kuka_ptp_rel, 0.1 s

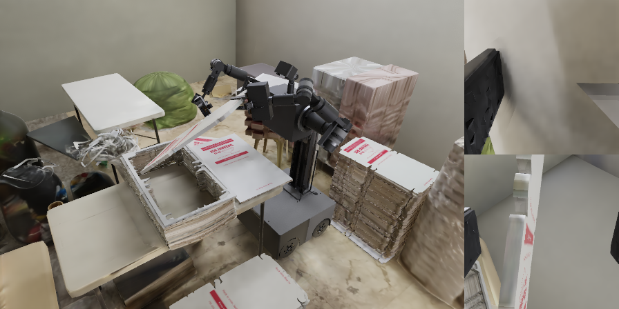R joints 28 70 91 83 -75 -90 -29, 506 -171 409, 48 82 30, 31 -48 82, 67. L joints -43 60 -1 -50 -140 60 -65, 558 222 628, 55 -80 -23, 13 -19 97, 38. Camera 1260 1238 1198, -46 -68 -56, -83 56 0

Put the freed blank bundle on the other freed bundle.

R: PTP_REL {A1 -1.24, A2 2.01, A3 1.94, A4 -0.03, A5 1.33, A6 0.02, A7 -0.20}
R: GRIP(66.2)
L: GRIP(0.0)
